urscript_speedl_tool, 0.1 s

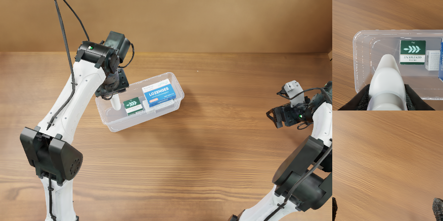R 408 777 410, -23 83 50, 93 2 38, 91. L -169 704 444, -13 96 24, 92 3 38, 31. Camera 903, 1 88 47, 100 -1 0

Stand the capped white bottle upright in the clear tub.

speedl(in_tool([0.000, 0.000, 0.000, 0.00, 0.00, 0.00]), a=5) # right
rq_move(3) # right
speedl(in_tool([-0.007, -0.028, 0.062, -0.07, 0.04, 0.00]), a=5) # left
rq_move(185) # left
